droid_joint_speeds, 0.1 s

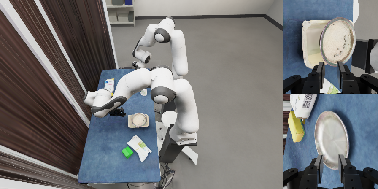R joints 4 18 -29 -148 95 119 -114, 447 -296 80, 52 64 -57, -36 -44 -82, 22. L joints -2 23 -2 -107 -6 90 38, 453 190 182, -64 -8 -77, -76 -7 64, 19. Camera 265 714 1116, 5 -62 -78, -100 -7 -1

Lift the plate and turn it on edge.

[-0.03, 0.40, 0.14, 0.18, 0.27, -0.10, -0.19, 0.74, 0.00, 0.00, 0.00, 0.00, 0.00, 0.00, 0.00, 0.78]
